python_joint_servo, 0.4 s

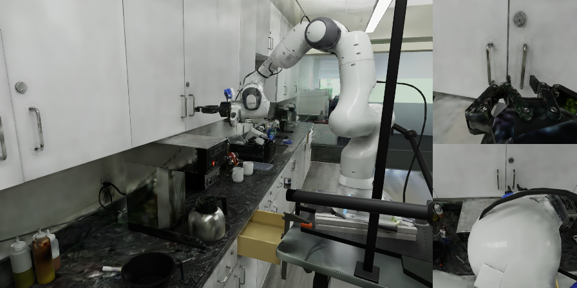R joints -32 14 20 -122 135 129 25, 733 -58 565, 94 35 -1, 35 -94 1, 45. Camera -89 1089 699, 52 -83 -22, -85 -53 0
arm.servo_j([-0.563, 0.239, 0.344, -2.125, 2.347, 2.253, 0.441])
arm.gripper.move(0.045)

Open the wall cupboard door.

arm.servo_j([-0.547, 0.300, 0.347, -2.036, 2.351, 2.285, 0.451])
arm.gripper.move(0.044)
